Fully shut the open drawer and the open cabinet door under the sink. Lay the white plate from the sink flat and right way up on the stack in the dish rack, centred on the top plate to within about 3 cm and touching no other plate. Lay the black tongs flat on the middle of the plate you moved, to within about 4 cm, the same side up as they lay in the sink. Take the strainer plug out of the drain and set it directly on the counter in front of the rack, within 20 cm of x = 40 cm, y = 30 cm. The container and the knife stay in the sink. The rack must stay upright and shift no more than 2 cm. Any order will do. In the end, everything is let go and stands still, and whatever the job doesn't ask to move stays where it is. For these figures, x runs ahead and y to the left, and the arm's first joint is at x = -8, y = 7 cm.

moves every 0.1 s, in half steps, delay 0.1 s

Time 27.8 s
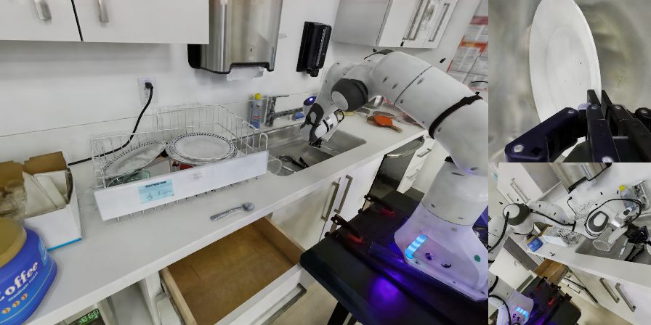C530 R620642557543583537442556441006e594528433

R452324415511488485495
R448314405515488485495
R447312399517488487500
R443322390515488491496
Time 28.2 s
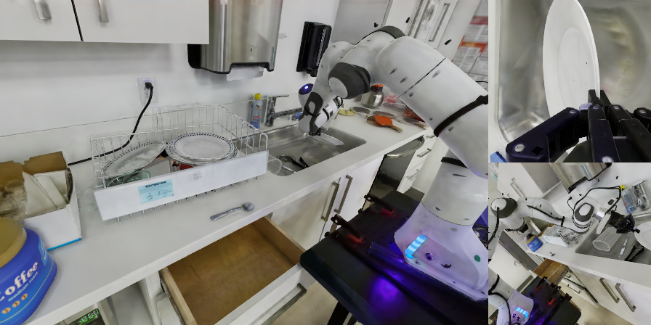C530 R613620551548576544452565441005e584515421

R438336384516488493496
R424354375514486495496
R411368368512484497496
R397390358510484499496
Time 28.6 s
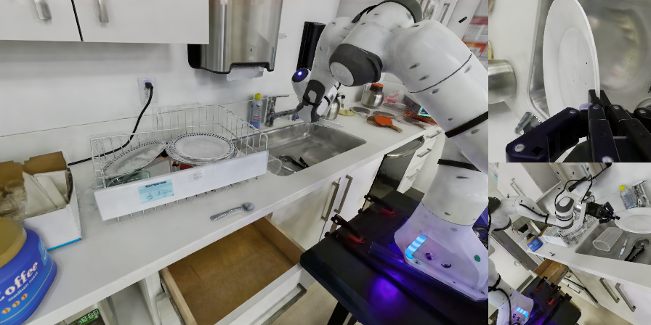C530 R600596539550567554461574445005e575502400

R390406355506484502496
R388422351504486502496
R388430355502486502496
R389432359502486502495
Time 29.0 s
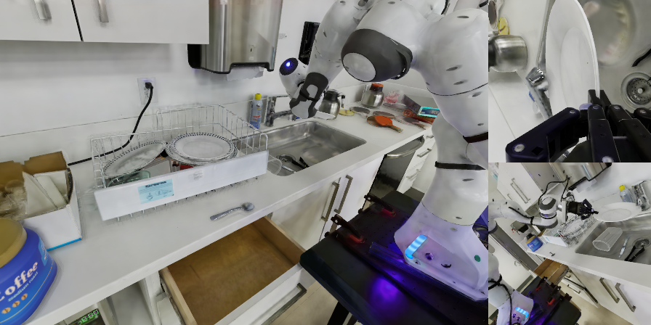C530 R580582522546562563469578446005e572495377

R391432363502486502495
R391436367502486502495
R391440369500486502495
R388448375500484502495
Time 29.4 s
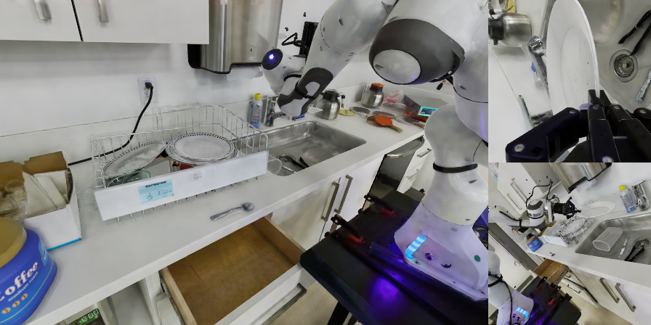C530 R558571503542559569475581447005e574491357

R384452381498484502495
R377458392498482502495
R369460398498482502495
R362466407496480502495
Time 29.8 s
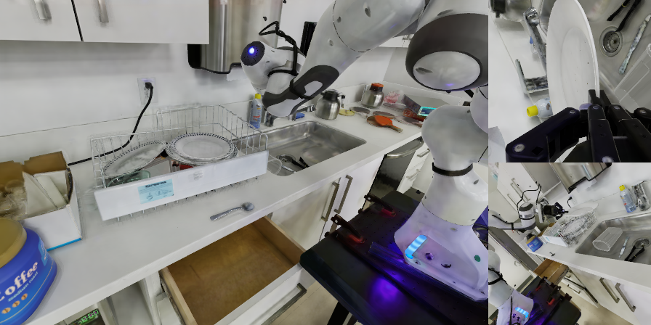C530 R536565485535557574481582446005e578490344

R356472411496480502495
R348480418494478502495
R345484424494478502495
R341486430492478503495
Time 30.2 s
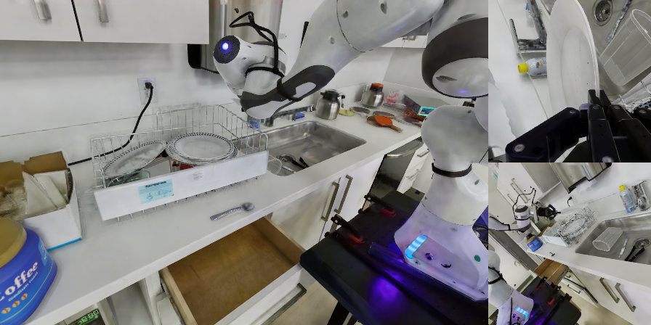C530 R511563470525557578488582444005e578491341

R340488438492478503495
R338490444492476501495
R336492447494474500495
R365524463490476499495
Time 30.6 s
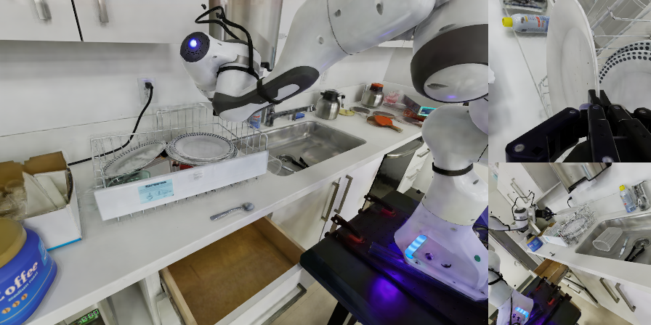C530 R486564458514560579494580440005e574494344

R394554479486480497495
R438574502484486497495
R465578516484488497495
R481554521488490499495
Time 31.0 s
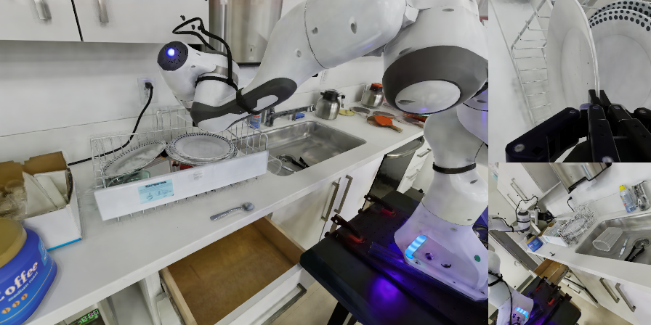C530 R471575453507566575500575434005e569500349

R485528517492490501495
R486500507494492502495
R488484501496492502495
R488476497496494502495
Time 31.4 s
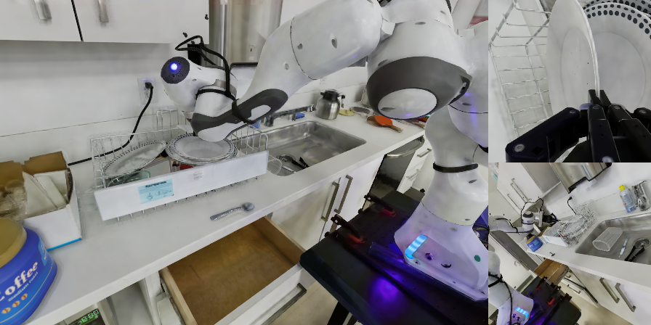C530 R470584455507568573502573431005e566504353

R490476499498494502495
R492476499498494502495
R494478500498494502495
R496478500
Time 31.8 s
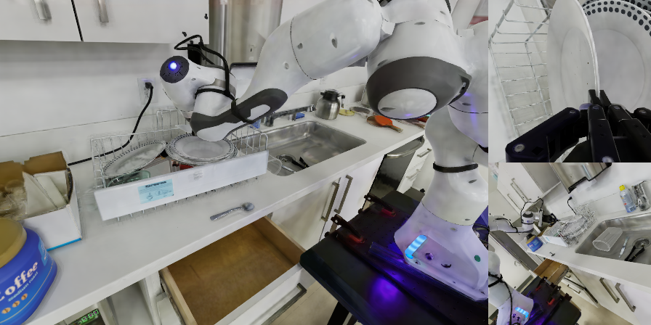C530 R469584455506569573502573431005e566504353

R500482502
R504486500
R506492500
R506500498
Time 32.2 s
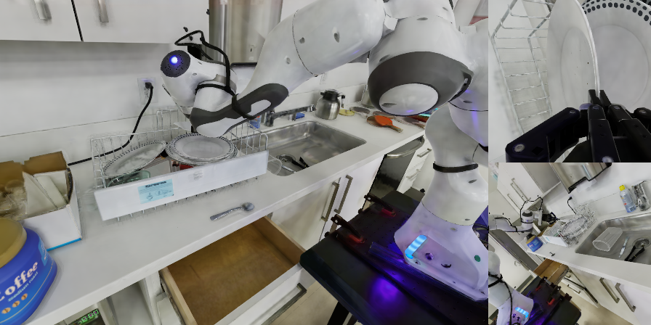C530 R468581455504569572503572431005e566503353

R508504497
R506506498
R504504496
R502502496
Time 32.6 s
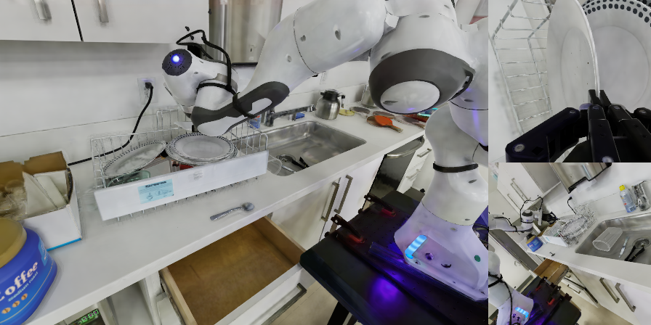C530 R468581456504569572503572430005e567502353

R502500494
R500498496
hold
hold
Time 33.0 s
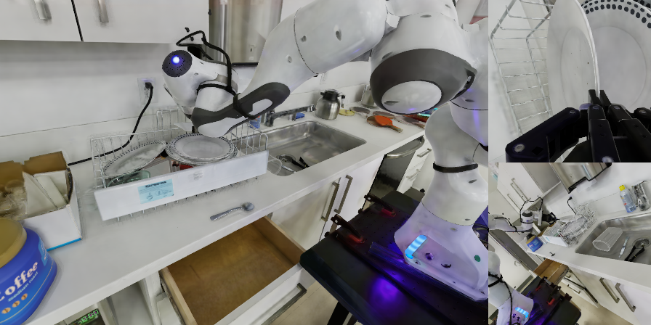C530 R468581455504570572503572430005e567502353

R502498502
R502498504
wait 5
R498508502498500500495
R496518504
R493538509494502500495
R487556511490500501495
R485568509490500501495
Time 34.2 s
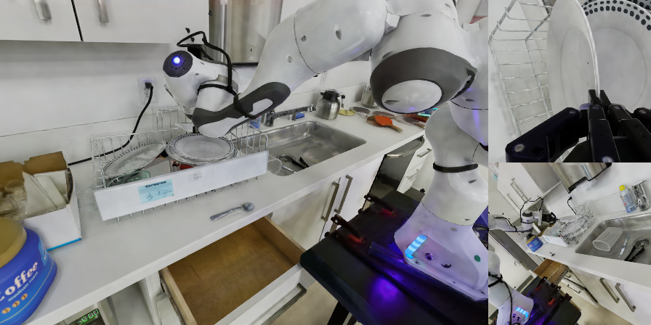C530 R469583455504570571504571430005e567502353

R480570507492500501495
R480568503
R478568497
R478566493
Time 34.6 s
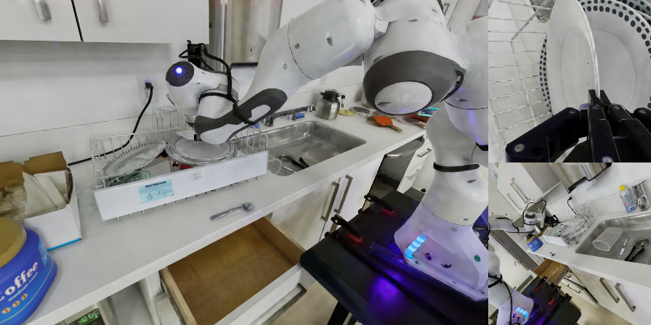C530 R470591456505572569505569428005e565504356

R478566493
R482564497498502504514
R484566501
R486568501496504504500
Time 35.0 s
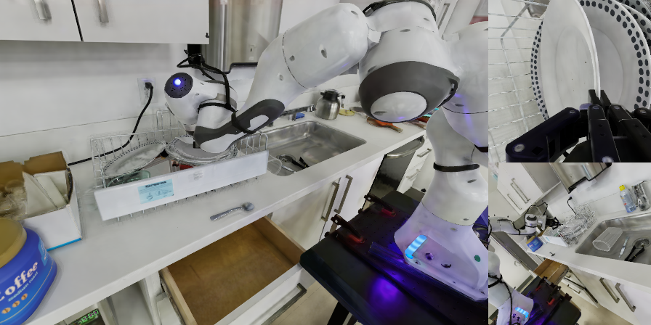C530 R469597454504572569506569428010e564507355

R488568503496504504496
R488562507496504504494
R491558509498504504495
R491550513498504504500
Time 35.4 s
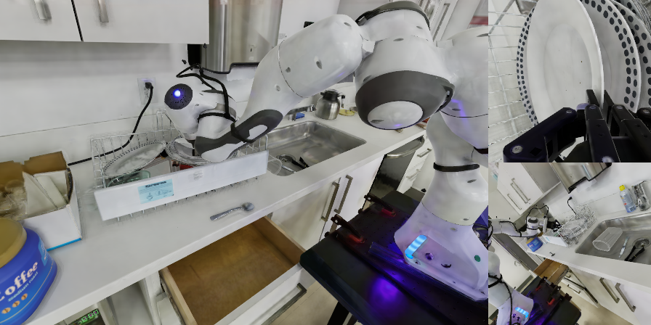C530 R468603452504572569506569428011e563509355

R491544513498504504500
R491532519498504502510
R491524521496504502510
R489522519496504502508
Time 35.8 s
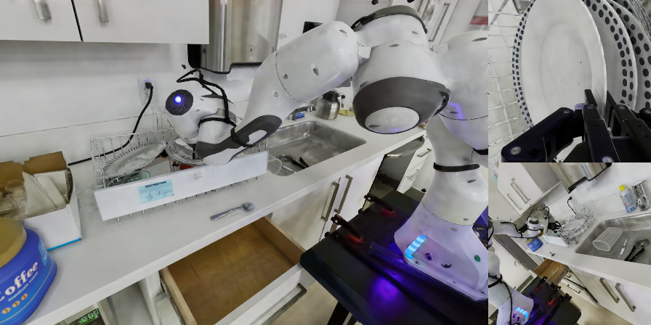C530 R468605452504572569505569428018e562511355

R489522515
R491526511
R493526509
R493526509
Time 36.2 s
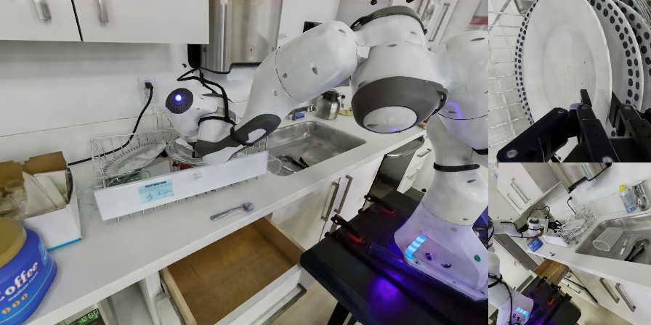C530 R468605453504572569504569428023e562511355

R493524509
R494518506
R496510502
hold
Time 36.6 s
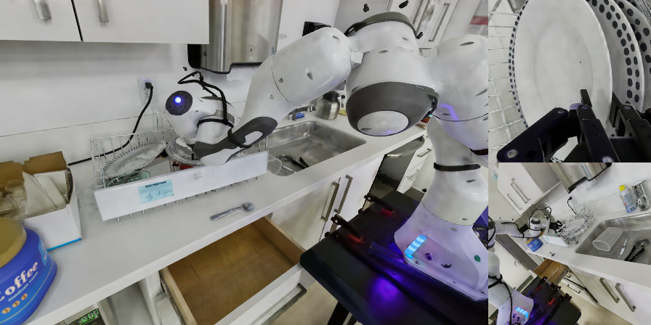C530 R467608455504573568503568427022e561513357

R500498496
R502496496
R504494498
R504496498
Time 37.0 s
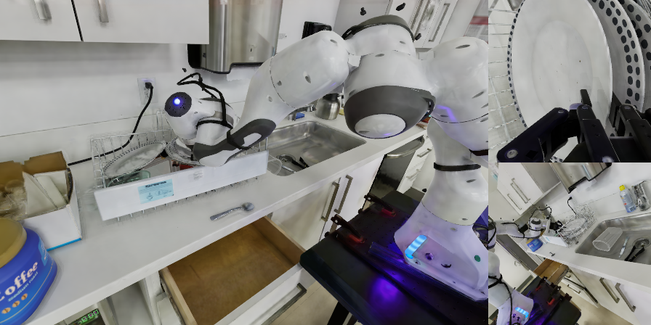C530 R466608455504573568503568427022e560514357

R504496498
R504496498
R504496498
R504496498
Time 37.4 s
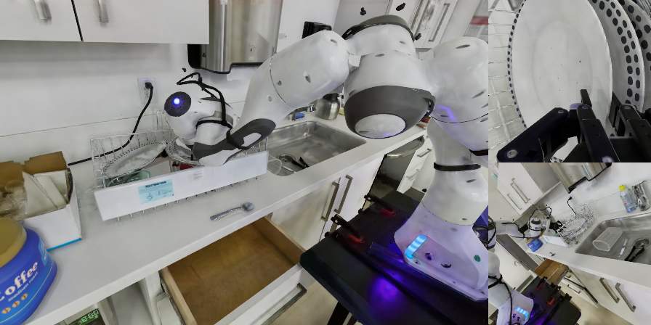C530 R467608455504573568504568427022e560514357

R504496498
R504496498
R504496498
R504498498
R504498498
R504500498
R504500498
R504500498
R503498492
R503494486
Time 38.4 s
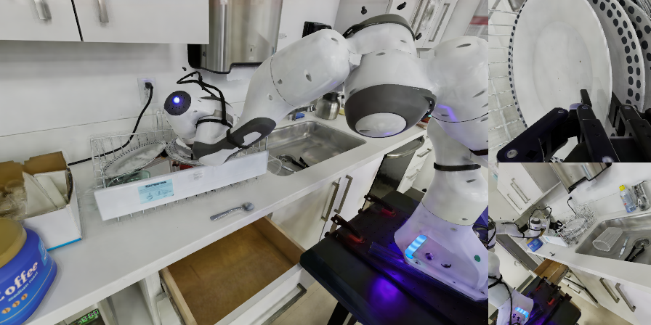C530 R467608454504573568503568427022e561514357

R502486476
R502478468
R504470464
R506466464
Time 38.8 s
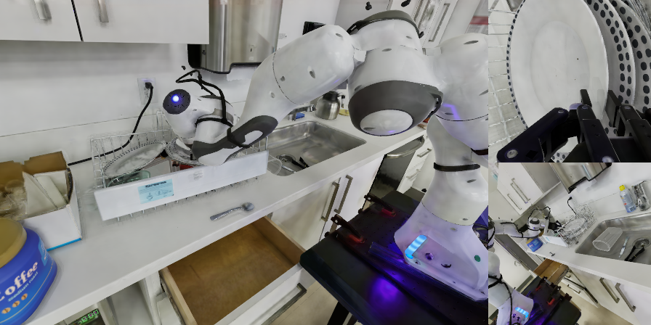C530 R467606451504574568504567426022e562512356

R506436470
R506408476
R517386483502502502500
R525376488
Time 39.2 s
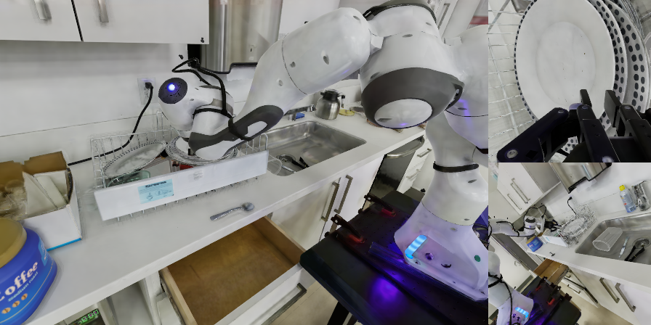C530 R466597446504574567503567426022e565506352

R573390511495504508500
R614408533489506515500
R654436552485508521500
R672456561482508525500
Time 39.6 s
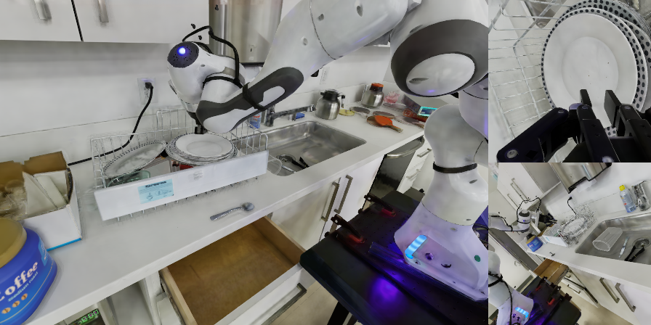C530 R475579450504575566498566425022e573493352

R680472556478508530506
R678480551476510532506
R671488547476514534507
R665492547474518536500
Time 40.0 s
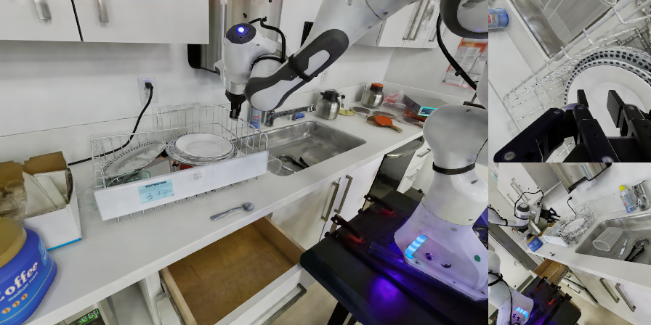C530 R503573464500580560486560421028e590476359

R656502554474524538500
R648506560475528540500
R641514571475534540500
R633520577477538540500
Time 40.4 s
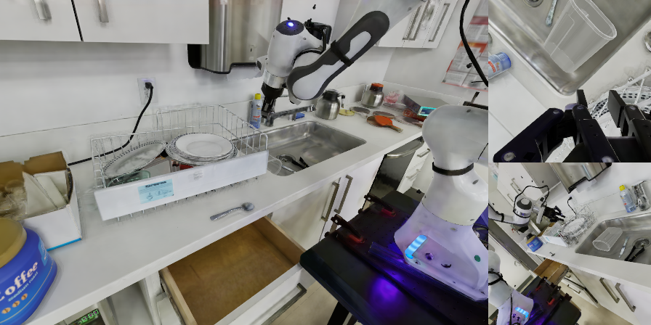C530 R531574475497586551468548418030e608466370

R626524590478544537500
R625524604480550535500
R624530616484550531500
R624538624488548525500
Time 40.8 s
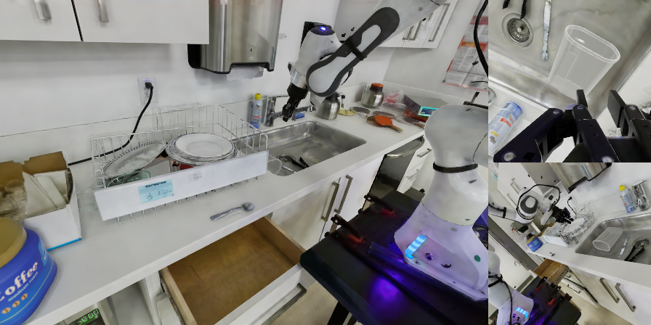C530 R554581486491592537442526422030e618465380

R625556630489546517500
R621572634491544511500
R607588631490540505500
R594602624488536501500
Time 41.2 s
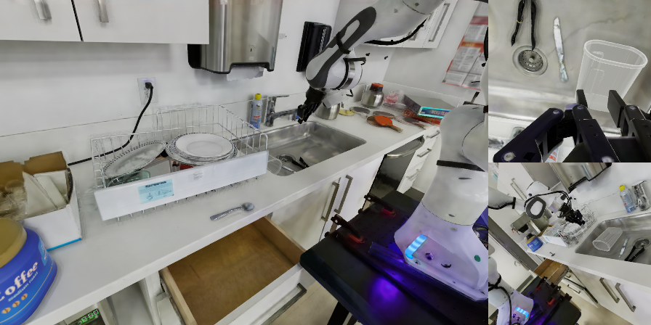C530 R574589501487594530423510437030e613468387

R580616619486530497500
R572624616484526495500
R568634614484524495500
R564642614486522493500
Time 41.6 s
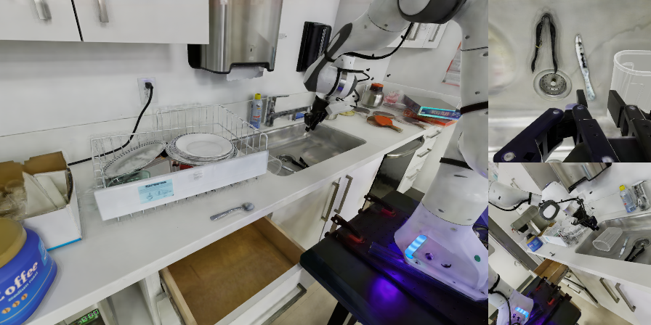C530 R587604513490597523415503448030e604477401

R563648612486522493500
R561650610486520493500
R557644605486520495500
R555634601488520497500
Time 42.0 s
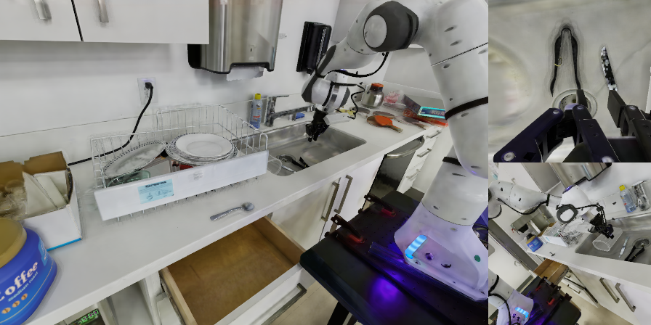C530 R597622523494599515410501456030e599492417

R542608583490518497500
R529584568494516498500
R513554551498512498500
R504534538500510500500
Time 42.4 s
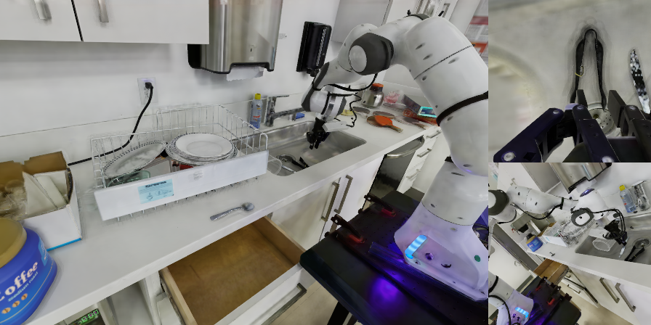C530 R603635532496599509408500460030e599505427

R502524528500508500500
R503520522500508500500
R507520520500510500500
R509520519500510498500
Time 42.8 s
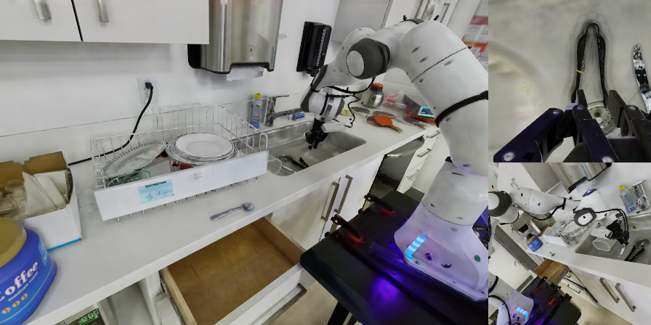C530 R602637534495599509408499461030e599508429

R509520515500508498500
R507516512
R503510508
hold
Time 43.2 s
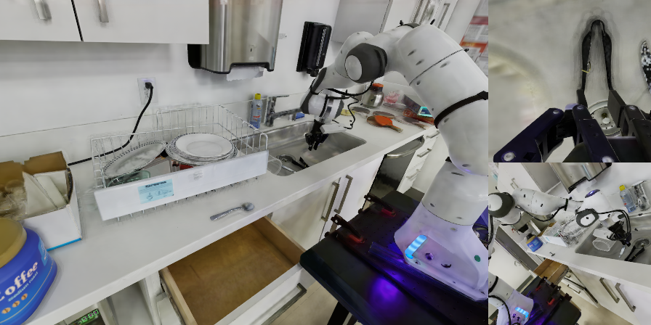C530 R604639536496599509407500464030e600510430

R498496500
R500494498
R502494496
R502496494
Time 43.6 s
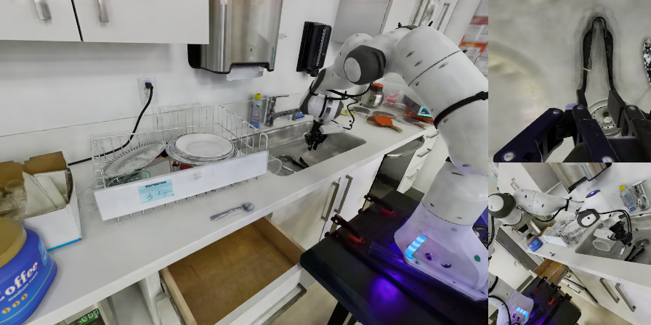C530 R603640537496599510407500464030e599511431

R502496494
R502496494
R502496494
R502496494
R502496494
R502496494
R502496494
R502496496
R502496496
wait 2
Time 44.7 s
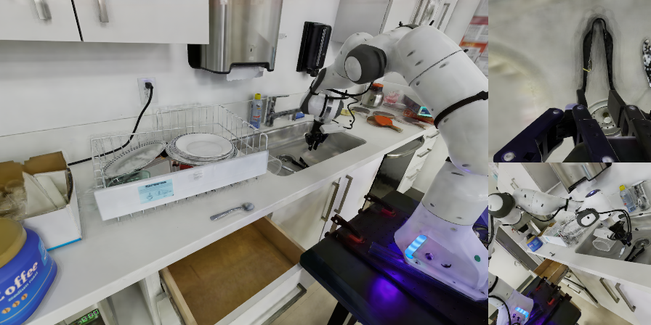C530 R604639536496599509407500464030e600510430

hold
hold
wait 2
R496518502
R496532506
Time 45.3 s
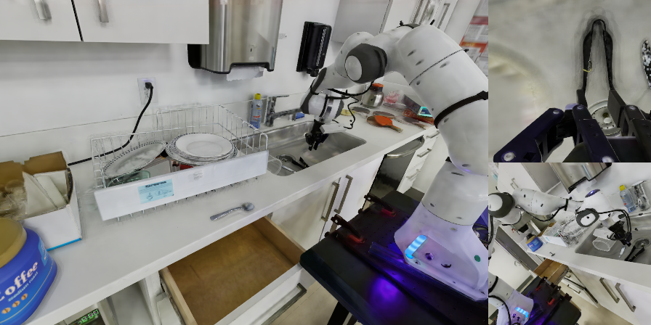C530 R604639536496600509407500464030e600510430

R497562512500498500500
R497590520
R500610532504496500500
R501618542506496500500
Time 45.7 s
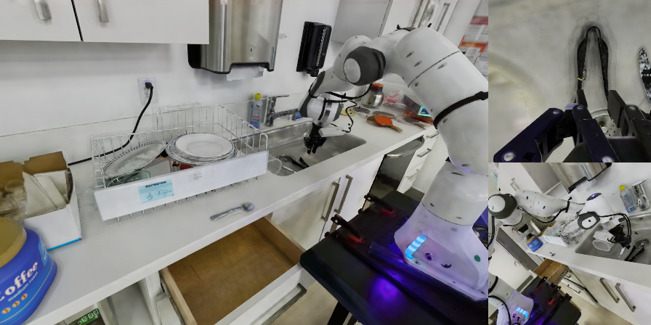C530 R602645534496600507407499464030e600513432

R503606544506496500500
R503588542506496500500
R501572540508498501500
R498562536508498501500
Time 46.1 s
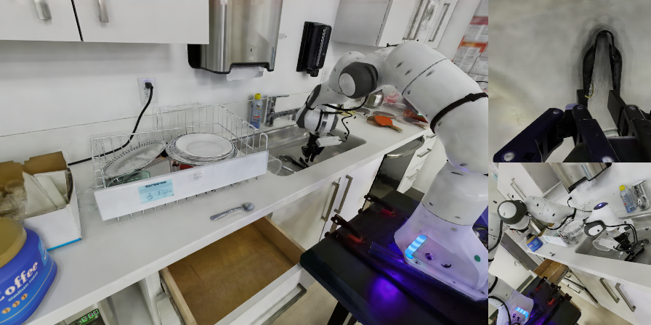C530 R603658535497600506407500462030e600523436

R498554532508500501500
R500548530506500502500
R500538528506500504500
R502528528506500504500
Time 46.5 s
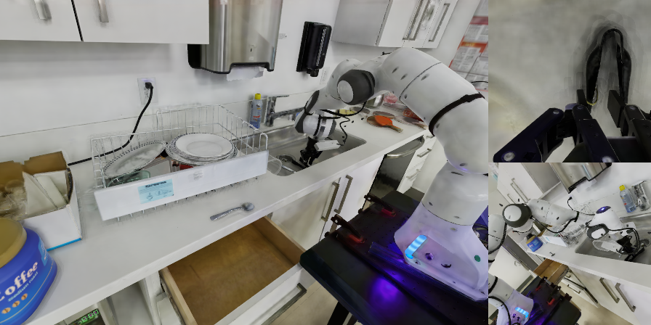C530 R602663536497600507408500462030e601528437

R502522526506502504500
R502518524506500502500
R499518522506500502500
R499520522506500502500
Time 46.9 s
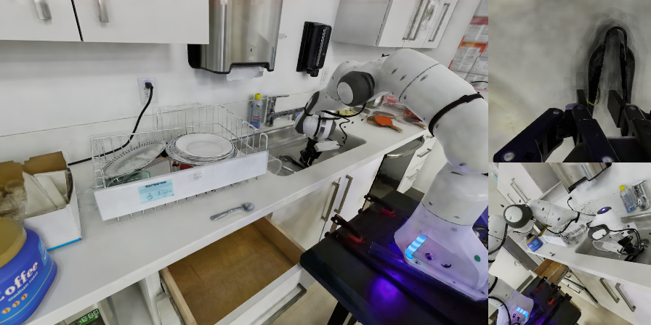C530 R602664537497600507408500462030e601529438

R501520518
R501516514
R501508508
R498502504
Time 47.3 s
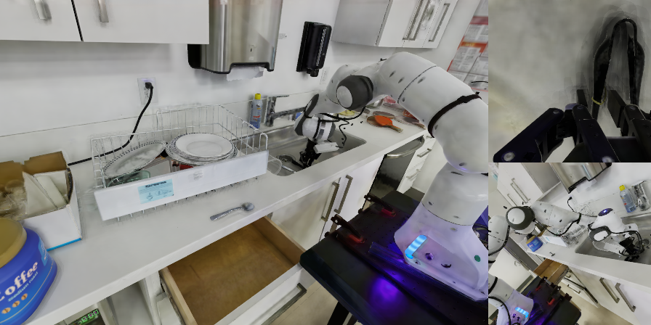C530 R603667539497600509407500462030e602532438

R498496502
R498494500
R500496498
R502496496
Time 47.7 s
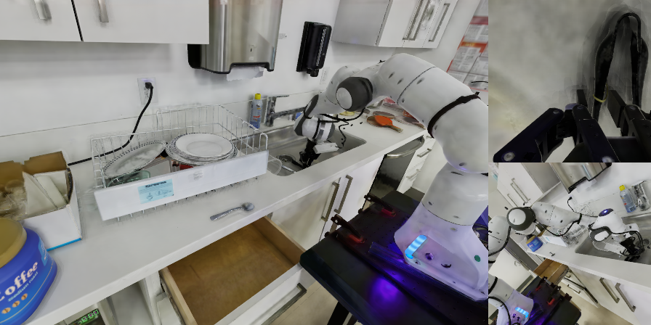C530 R602667540496599510408500462030e602533438

R502498494
R502498494
R502498494
R502498494
R502498494
R502498494
R500496494
R500496496
R500496496
R498496498
R498496498
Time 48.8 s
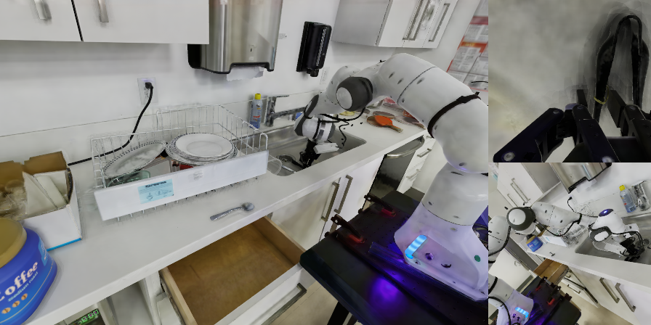C530 R603667539496599510408500462030e602533438

R498496498
hold
hold
hold
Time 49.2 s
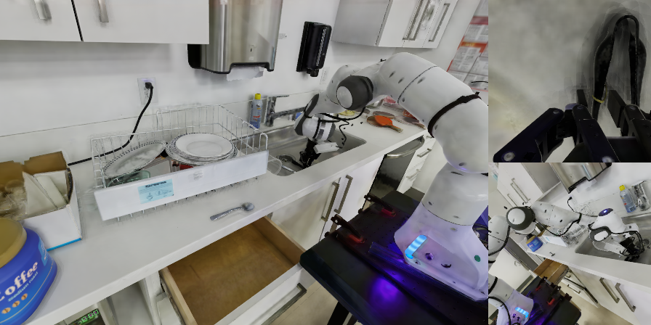C530 R602666539496599510408500462030e602532438

hold
hold
R500502500500500500470
R500500500500500500470
R500500500500500500473
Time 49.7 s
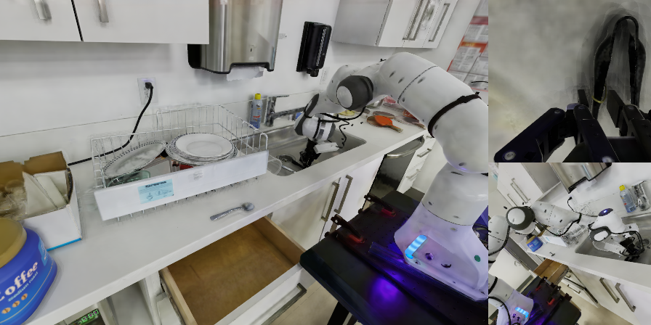C530 R602667539496599509408500462023e602532438

R500500500500500500482
R500500500500500500491
R500500500500500500493
R500500500500500500493
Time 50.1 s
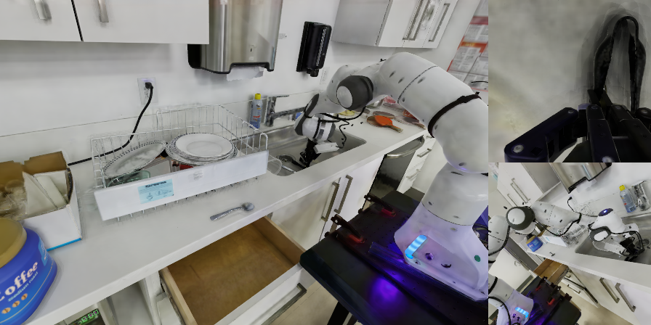C530 R602666539496599509408500462007e602532438

R500500500500500500493
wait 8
R500484502
R498466502
R498434504
R498408502
R493386492
R491374483498498498493
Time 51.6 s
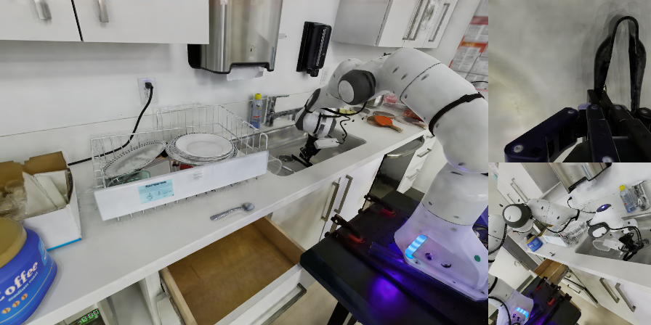C530 R601658541495599511407499462007e602526437

R475356460502498500493
R462342440506496502493
R449334421508494501493
R442328412512494503493
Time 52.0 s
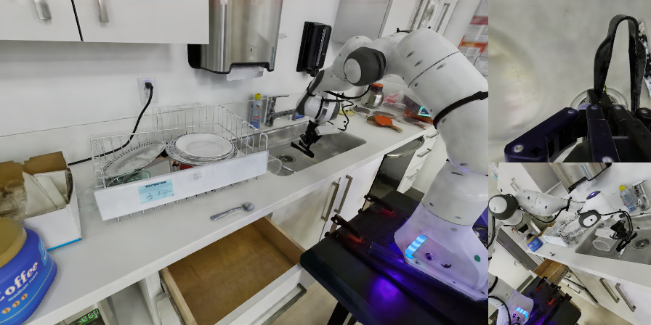C530 R596638539492599514408499461007e600510430

R442328408514494503493
R444330405514494503493
R440336404514496505493
R434342404514498505493
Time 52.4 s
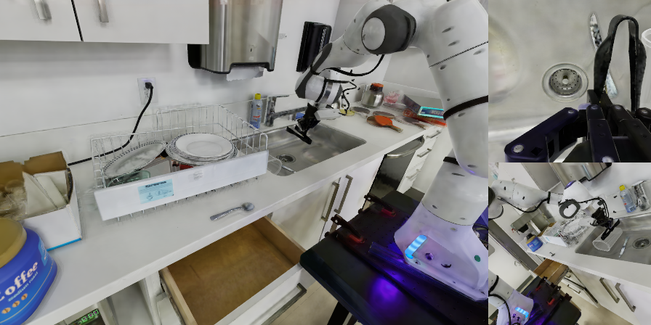C530 R584613529488597521411499455007e600490415

R421354401514500507493
R409364400514500507493
R395382397516500507493
R387394397517500509493
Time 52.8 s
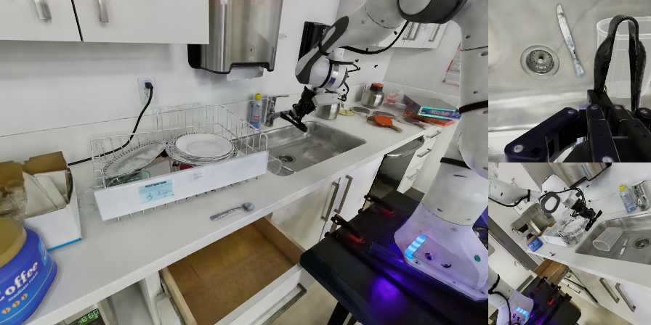C530 R569591515484595528413500451007e606475398

R379410396515502509493
R373422398515502511493
R371428402515502511493
R368430406515502511493
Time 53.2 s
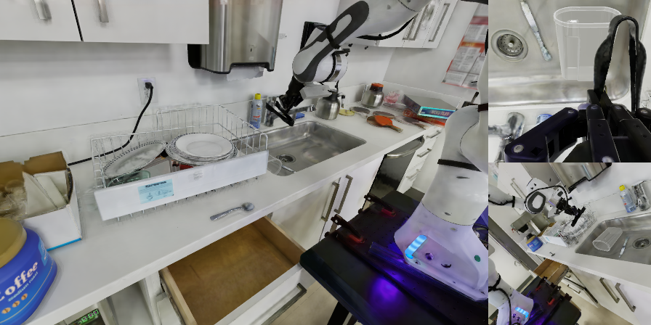C530 R548579498480592534414501448007e612468386

R368432410515502511493
R364430415515502511493
R357446425513504511493
R349462434513504511493
